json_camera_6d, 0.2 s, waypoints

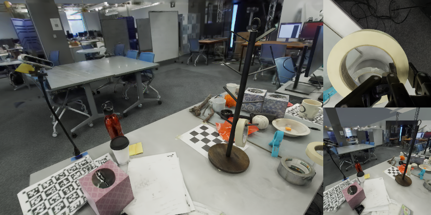R 567 180 502, 8 89 45, -19 46 -87, 22. Camera 542, -6 -89 -46
{"arm": {"position": [0.567, 0.180, 0.502], "rotation": [0.977, 0.015, -0.211, -0.194, 0.456, -0.868], "gripper": 0.022}}

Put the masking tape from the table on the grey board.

{"arm": {"position": [0.587, 0.161, 0.537], "rotation": [0.974, 0.043, -0.221, -0.216, 0.458, -0.862], "gripper": 0.000}}
